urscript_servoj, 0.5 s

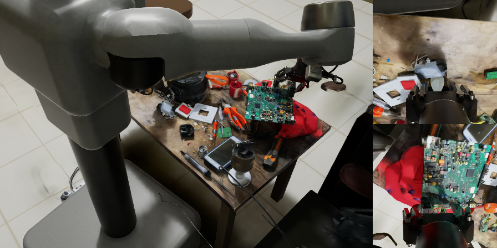R joints 27 48 -93 60 -94 38 30, 608 -262 130, 16 32 -93, -56 81 18, 74. L joints 146 88 -50 -109 16 35 25, 386 90 25, 42 -4 -91, 9 100 0, 47. Camera -325 -591 947, 52 44 -73, 64 -77 0
servoj([0.4753, 0.8463, -1.6204, 1.0503, -1.6338, 0.6654, 0.5248]) # right
rq_move(39) # right
servoj([2.5482, 1.5324, -0.8780, -1.8972, 0.2834, 0.6111, 0.4356]) # left
rq_move(117) # left

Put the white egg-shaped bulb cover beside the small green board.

rq_move(159) # right
servoj([2.5893, 1.4696, -0.9301, -1.8737, 0.3807, 0.5877, 0.5116]) # left
rq_move(178) # left
